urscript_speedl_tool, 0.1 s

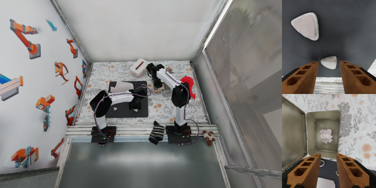R 145 820 551, 27 94 21, 12 19 -98, 34. L -64 931 363, -1 100 -1, 100 1 4, 48. Camera 954, -1 88 48, 100 2 0

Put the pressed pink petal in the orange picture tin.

speedl(in_tool([-0.233, 0.030, -0.054, 0.07, -0.34, -1.25]), a=5) # right
rq_move(167) # right
speedl(in_tool([0.004, -0.066, -0.091, 0.01, -0.01, -0.04]), a=5) # left
rq_move(119) # left
